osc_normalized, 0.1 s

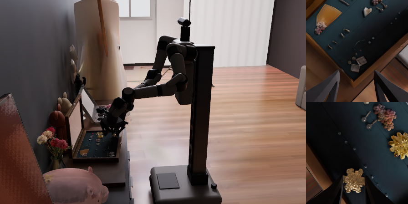R 498 232 37, 34 40 -85, 77 -64 0, 30. L 526 445 150, 25 -28 -92, -74 -68 1, 48. Base. Camera 445 1912 853, -10 -93 -34, -99 11 0

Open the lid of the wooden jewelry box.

[0.003, -0.002, -0.002, 0.000, 0.000, 0.000, 0.45, 0.000, 0.000, 0.000, 0.000, 0.000, 0.000, -0.12, 0.000, 0.000, 0.000]
